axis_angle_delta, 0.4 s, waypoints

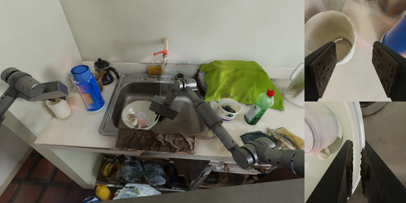R 621 -83 -42, 12 29 -95, -37 -87 -31, 6. L 653 417 155, 54 10 -83, 18 -98 0, 39. Base. Head -6 45. Camera 84 -7 657, 70 -6 -71, -9 -100 -1

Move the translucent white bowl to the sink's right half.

right position: -0.1 -0.1 0.6; gripper: 0.0
left position: 0.0 0.0 0.0; rotation: -0.10 0.22 0.97 0.1; gripper: 4.0
base: 0.0 0.0 0.0
head: 0.0 -0.1
